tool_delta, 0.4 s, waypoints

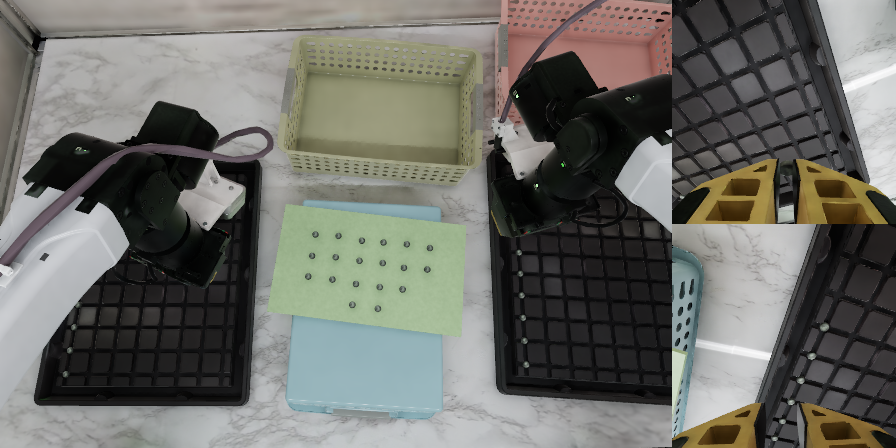R 227 572 195, 0 100 1, 96 0 28, 18. L -178 569 137, -1 100 -3, 91 0 -41, 7. Camera 694, -1 95 32, 100 1 0

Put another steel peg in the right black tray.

R496462475501505488501 L475445491500503492495
